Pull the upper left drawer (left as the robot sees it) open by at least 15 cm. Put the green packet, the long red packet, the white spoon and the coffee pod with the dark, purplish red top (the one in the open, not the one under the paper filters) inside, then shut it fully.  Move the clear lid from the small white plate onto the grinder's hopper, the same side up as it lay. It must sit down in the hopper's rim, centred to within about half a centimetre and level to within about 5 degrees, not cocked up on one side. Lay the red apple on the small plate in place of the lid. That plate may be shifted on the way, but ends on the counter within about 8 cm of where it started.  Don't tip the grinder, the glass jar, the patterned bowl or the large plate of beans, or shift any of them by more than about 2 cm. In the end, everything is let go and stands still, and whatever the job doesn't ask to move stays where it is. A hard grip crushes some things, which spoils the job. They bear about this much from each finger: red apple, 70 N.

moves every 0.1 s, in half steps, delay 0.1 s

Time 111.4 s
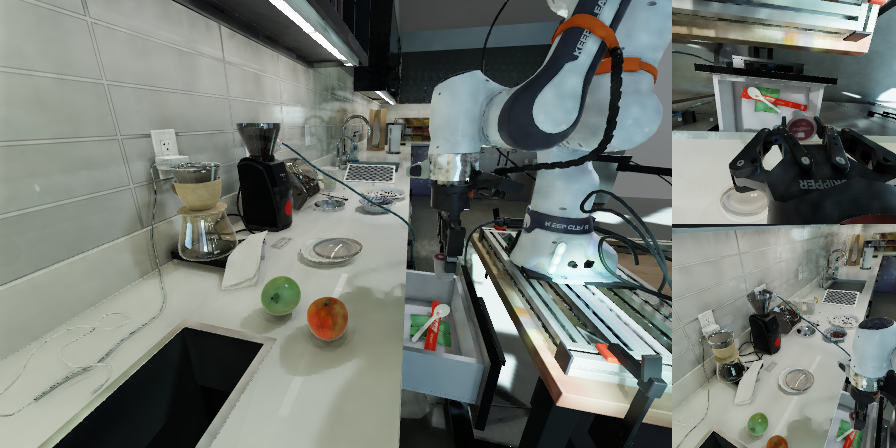C520 R561572376507599492480494402050e631421396

R530552475504512500490
R522568482502508502490
R517586488500506502490
R513598493498506502490
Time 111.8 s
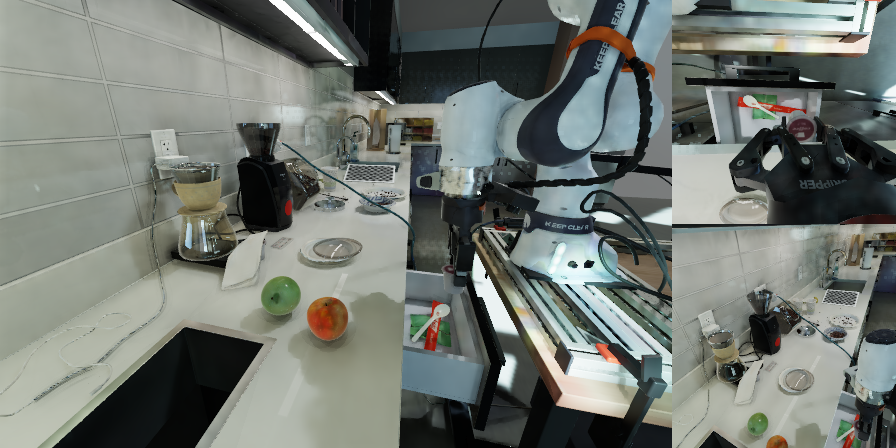C520 R563579373505600493477495403050e622422395

R512590495500504502490
R510580495
R508568497504504502490
R502558496504504504490
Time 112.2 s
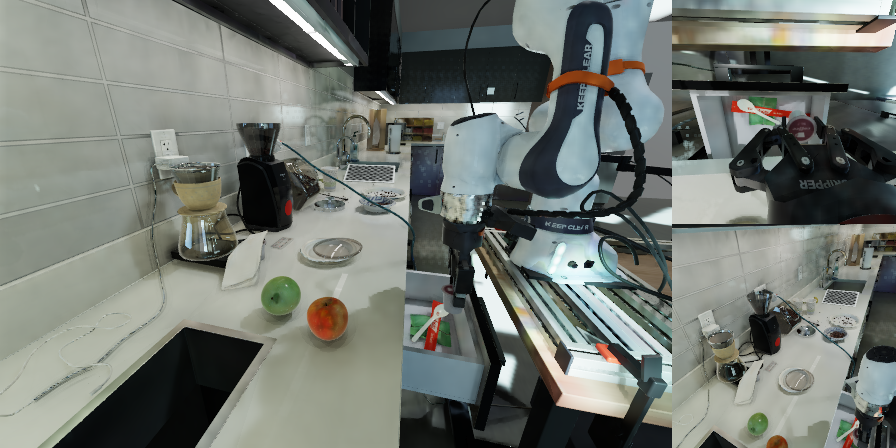C520 R565591373504600493475495403050e604425395

R499568494509502507490
R501580494511500507490
R502592496511500507490
R502602498509500505490
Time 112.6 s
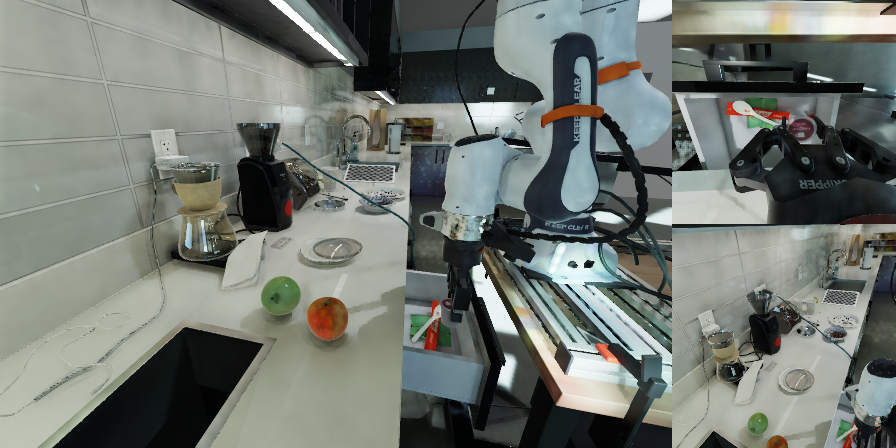C520 R565600372501600497475498403050e591433390

R500602502506502503490
R496594504
R496580504
R494566503
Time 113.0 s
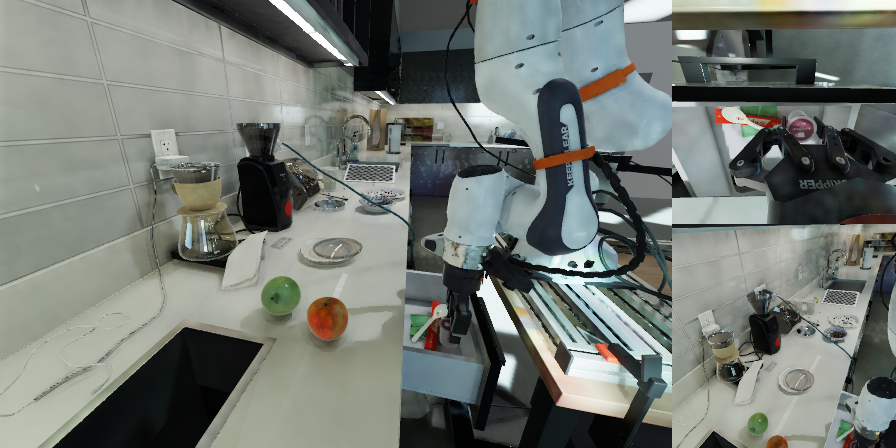C520 R565614372501600499475500403050e577445383

R496552502
R496540502
R496530504
R496524504
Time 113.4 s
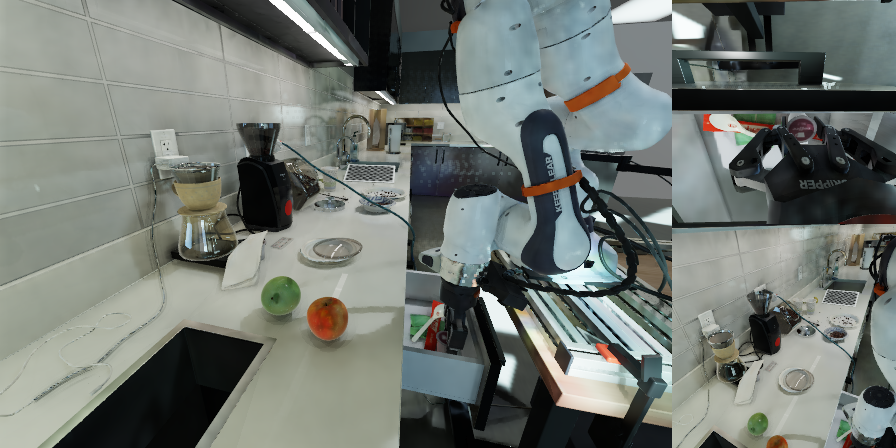C520 R565620372501600500475500403050e571452381

R498522504
R498520504
R498520504
R499514506
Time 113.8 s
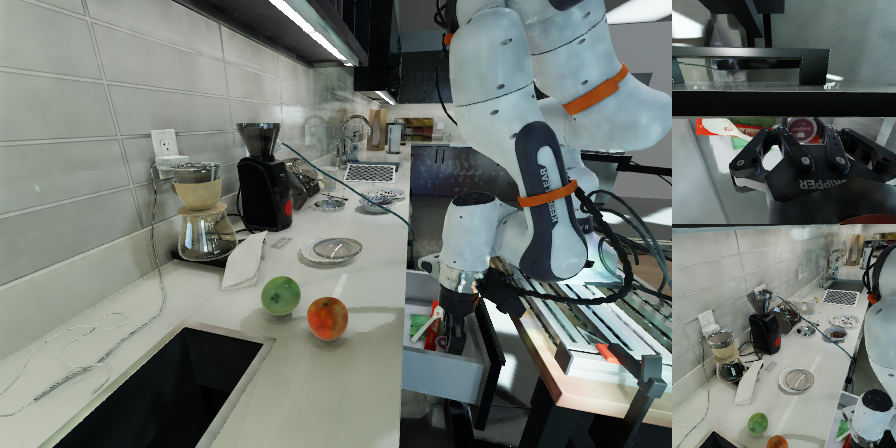C520 R565623372501600500475500403050e569455380

R499508506
R501508506502500502514
R501508506502500502514
R501508506502500502514
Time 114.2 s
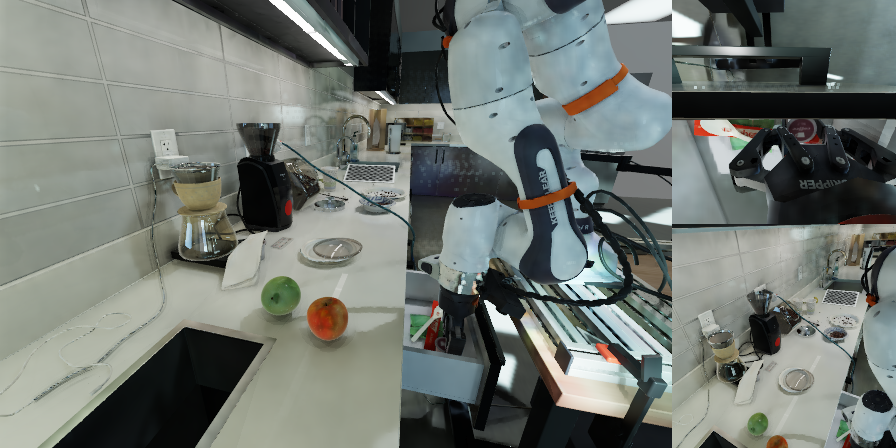C520 R565623372501600499474500403056e568456380

R501508506502500502508
R500504504
hold
hold
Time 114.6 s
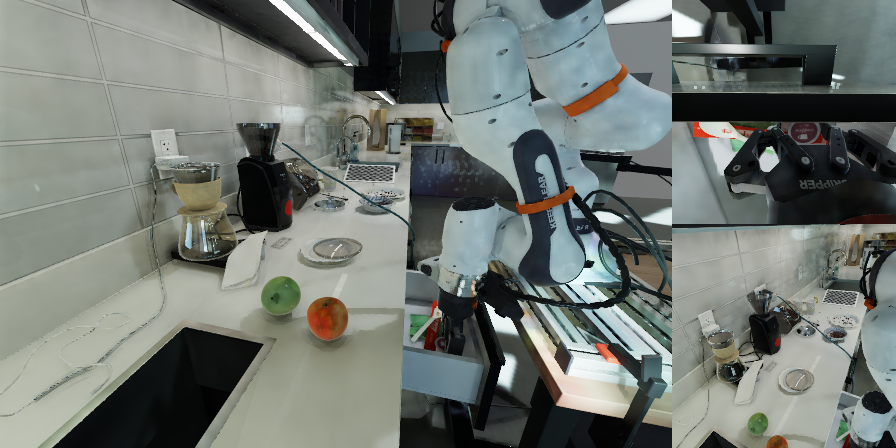C520 R565624373500600500474500403065e568458379

R500494500
R500494502
R500494502
R500496502
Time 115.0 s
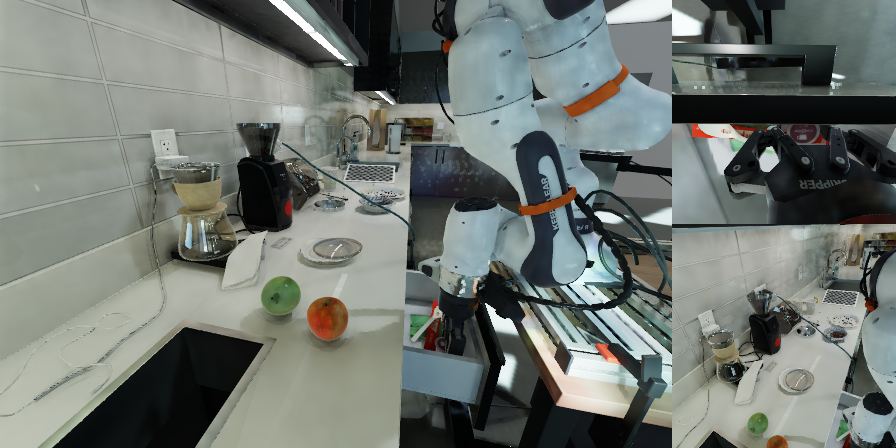C520 R564624372500600501474500403065e568458378

R500496502
R500496502
R500496502
R500496500
R500494500
R500494500
R502496500
R502496502
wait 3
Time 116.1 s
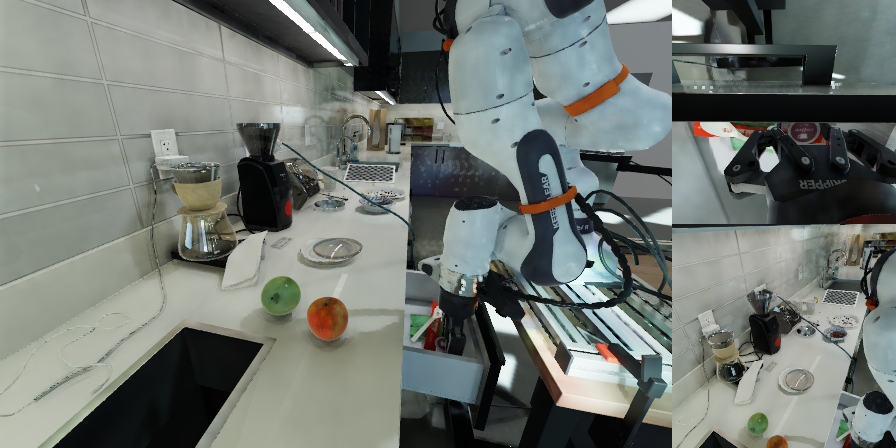C520 R565624373500600501475500403065e568457378

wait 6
R504490498
R506478495
R506446495
R506418495
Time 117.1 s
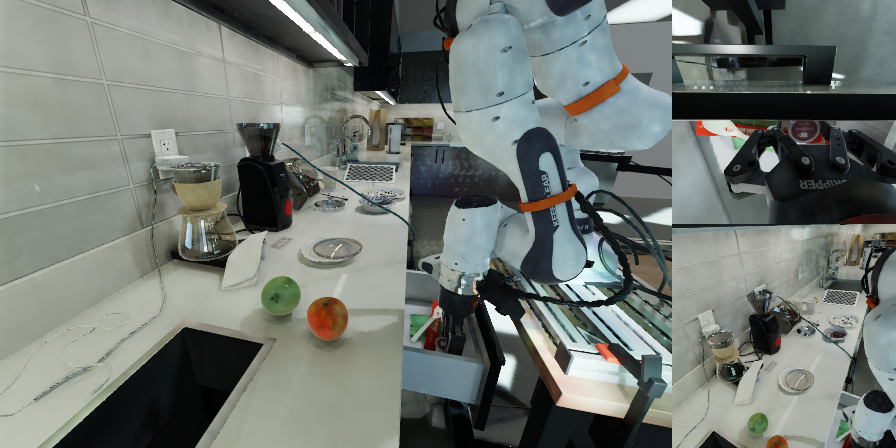C520 R565622373500600500475500403065e571454379

R506390497
R506370497
R508352495496500498500
R509338493494500497500
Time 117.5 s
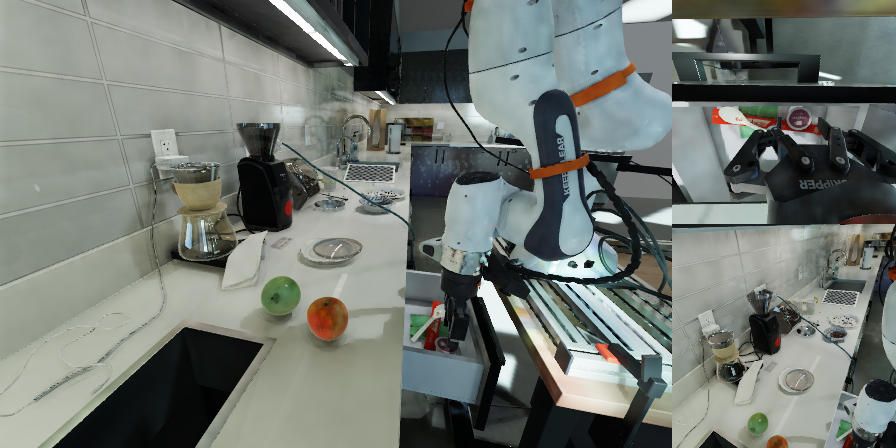C520 R565608372501600500475500403065e583440384

R520360480496502498487
R527386471498502500487
R542428452500500500471
R554460431500500500482
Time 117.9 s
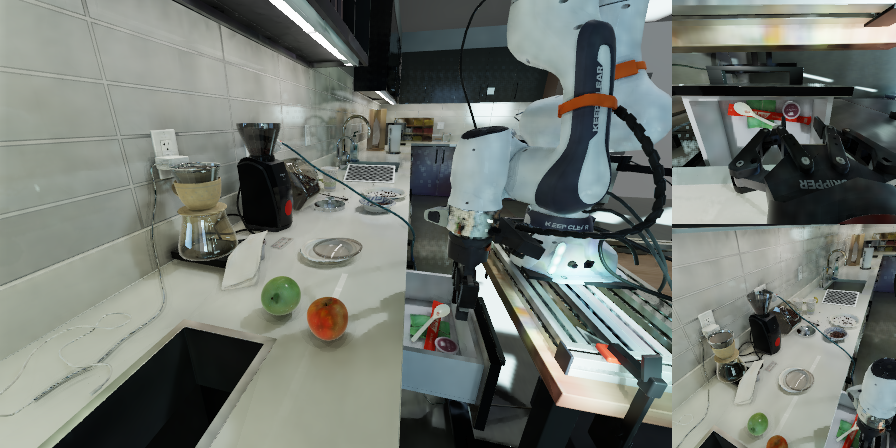C520 R567591369503600498475498403051e603426391

R559482418500500500465
R560494412500500500476
R553506419500500500469
R545514424500500500479
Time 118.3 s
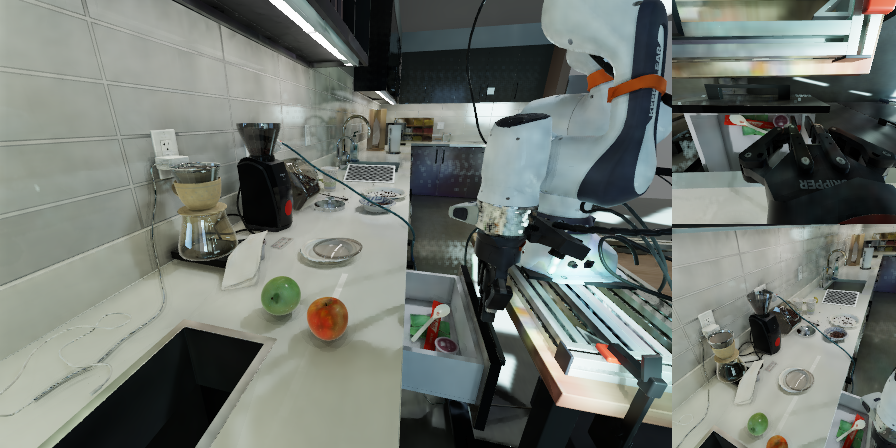C520 R576589358503600498475499403016e611424390

R531532443500502500485
R518552456500502502490
R505572469
R498588478502502502500
